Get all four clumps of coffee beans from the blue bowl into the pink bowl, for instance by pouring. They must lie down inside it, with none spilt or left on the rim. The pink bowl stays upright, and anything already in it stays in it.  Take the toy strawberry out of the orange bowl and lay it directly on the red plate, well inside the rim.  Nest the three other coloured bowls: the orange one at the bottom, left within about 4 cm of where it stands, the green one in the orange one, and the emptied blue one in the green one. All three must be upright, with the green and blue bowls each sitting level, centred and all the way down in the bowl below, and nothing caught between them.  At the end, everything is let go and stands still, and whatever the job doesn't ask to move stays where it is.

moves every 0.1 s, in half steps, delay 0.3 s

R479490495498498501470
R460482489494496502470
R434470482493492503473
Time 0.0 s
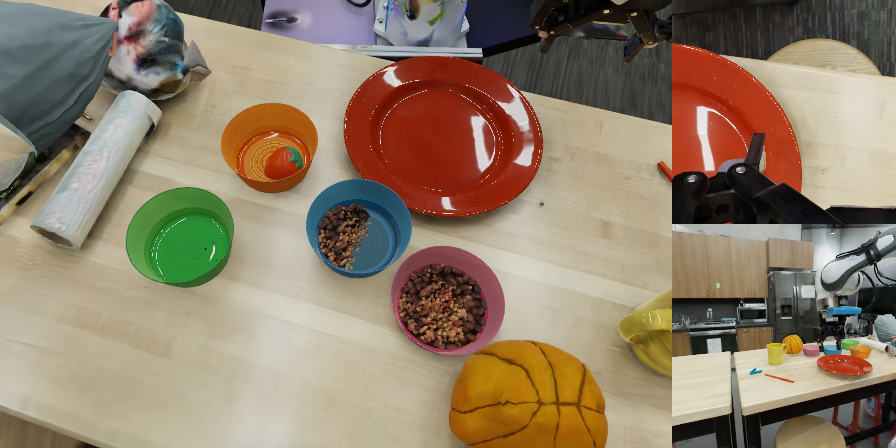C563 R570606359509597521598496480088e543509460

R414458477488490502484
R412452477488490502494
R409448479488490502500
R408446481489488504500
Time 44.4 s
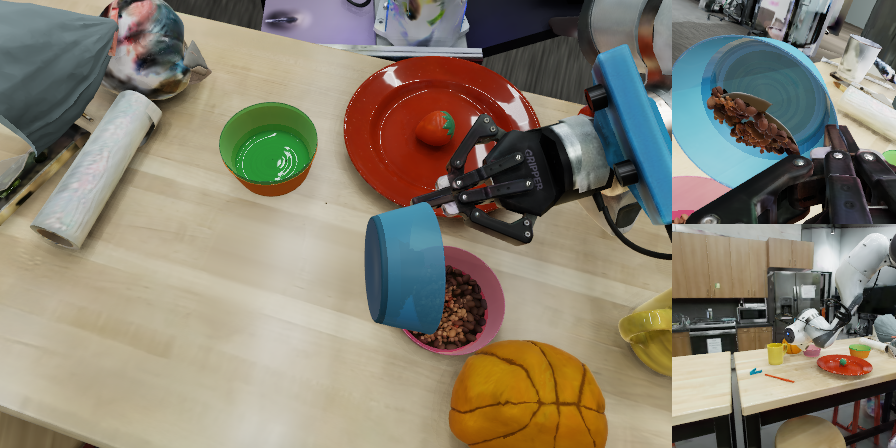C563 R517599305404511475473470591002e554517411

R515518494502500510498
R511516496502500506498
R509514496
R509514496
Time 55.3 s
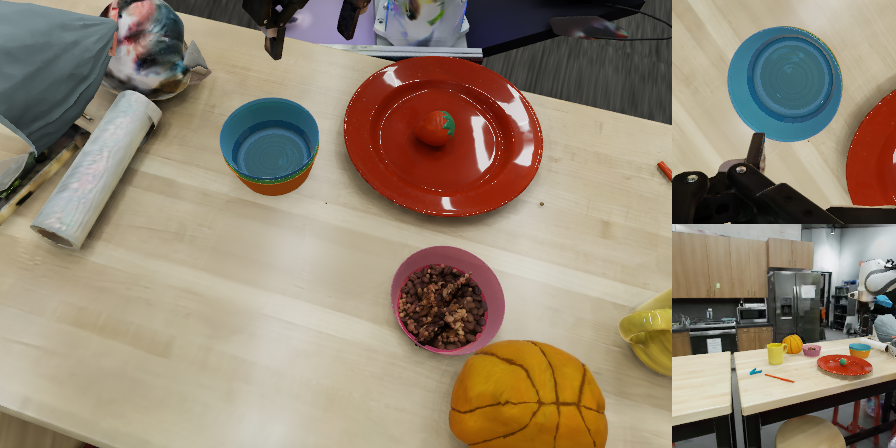C563 R491595348479597487579525556088e524515475

hold
hold
hold
hold
hold
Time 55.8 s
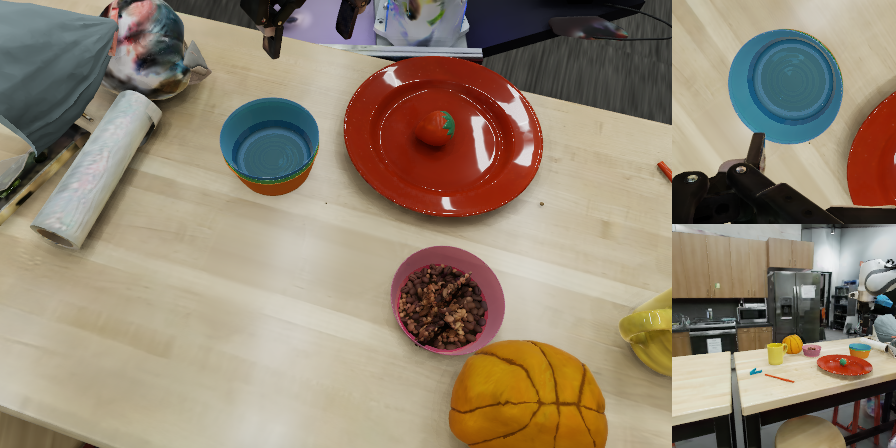C563 R490595349479597487579524556088e524515475

hold
hold
hold
hold
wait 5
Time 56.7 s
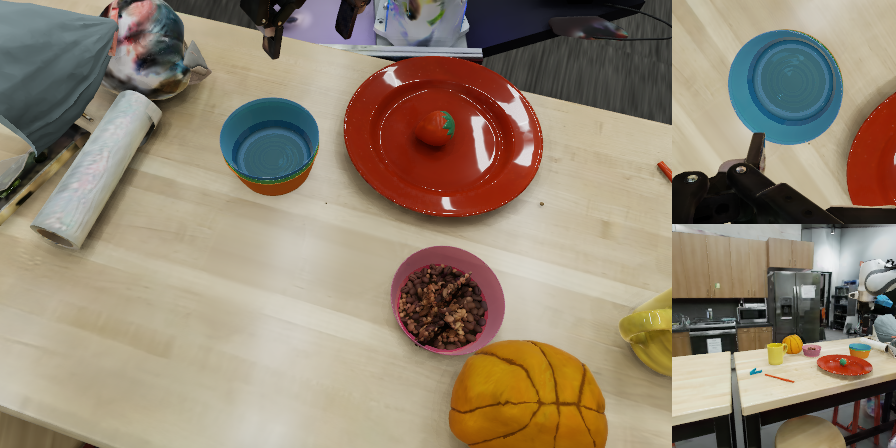C563 R490595349479597487579524556088e524515475

hold
hold
hold
hold
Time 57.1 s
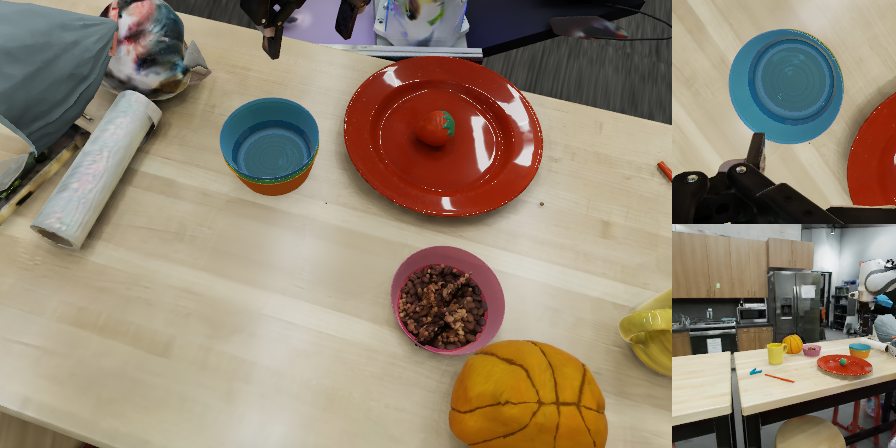C563 R490595349479597487579525556088e524515475

done
